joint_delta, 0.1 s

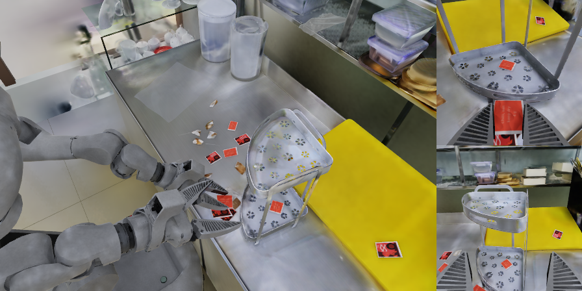R joints -129 4 7 -162 6 -16 6, 330 -258 318, 92 0 -38, -2 -100 -3, 119. L joints 66 5 44 -117 -3 52 16, 405 -152 104, 65 -41 -64, -53 -85 1, 45. Camera 126 -553 983, 34 53 -78, 84 -54 0

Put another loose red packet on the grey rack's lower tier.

L428458522566499520482496
